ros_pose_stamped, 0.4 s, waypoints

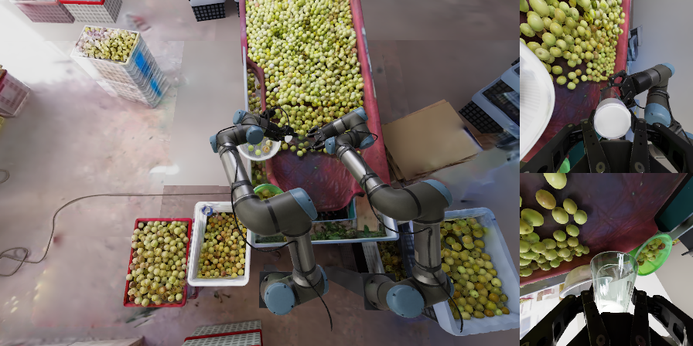R 724 95 234, -31 78 -54, -94 -17 29, 62. L 730 178 303, -3 -84 -55, 0 -55 84, 63. Camera 205 330 1432, 28 1 -96, 2 -100 0
right_pose: {position: {x: 0.7239, y: 0.0946, z: 0.2338}, orientation: {x: -0.627, y: 0.615, z: 0.436, w: 0.196}}
right_gripper: {position: 0.0617}
left_pose: {position: {x: 0.7302, y: 0.1780, z: 0.3034}, orientation: {x: 0.879, y: -0.006, z: -0.012, w: 0.477}}
left_gripper: {position: 0.0628}

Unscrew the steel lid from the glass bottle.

right_pose: {position: {x: 0.7240, y: 0.0942, z: 0.2348}, orientation: {x: -0.627, y: 0.615, z: 0.436, w: 0.196}}
right_gripper: {position: 0.0210}
left_pose: {position: {x: 0.7303, y: 0.1791, z: 0.3027}, orientation: {x: 0.850, y: 0.225, z: -0.138, w: 0.457}}
left_gripper: {position: 0.0225}
